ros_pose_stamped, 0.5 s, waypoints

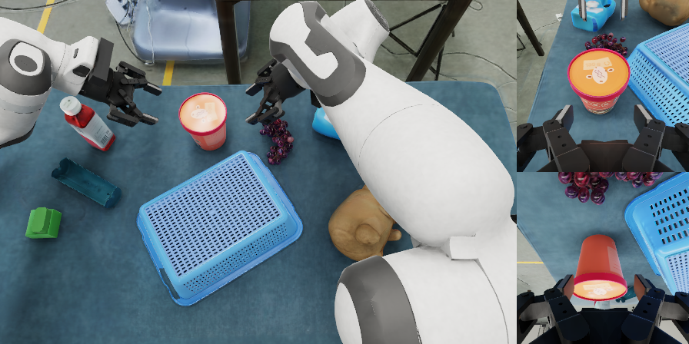R 718 -11 157, -3 67 -74, -100 -1 3, 70. L 717 211 166, 0 -71 -70, -100 -1 2, 70. Camera 267 -50 843, 38 3 -92, 0 -100 -3
right_pose: {position: {x: 0.7177, y: -0.0106, z: 0.1566}, orientation: {x: -0.661, y: 0.660, z: 0.264, w: 0.241}}
right_gripper: {position: 0.0698}
left_pose: {position: {x: 0.7168, y: 0.2106, z: 0.1663}, orientation: {x: 0.657, y: -0.647, z: 0.270, w: 0.278}}
left_gripper: {position: 0.0699}

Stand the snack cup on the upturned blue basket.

right_pose: {position: {x: 0.7208, y: -0.0171, z: 0.1568}, orientation: {x: -0.664, y: 0.656, z: 0.255, w: 0.251}}
right_gripper: {position: 0.0702}
left_pose: {position: {x: 0.7196, y: 0.2275, z: 0.1604}, orientation: {x: 0.656, y: -0.649, z: 0.274, w: 0.272}}
left_gripper: {position: 0.0698}
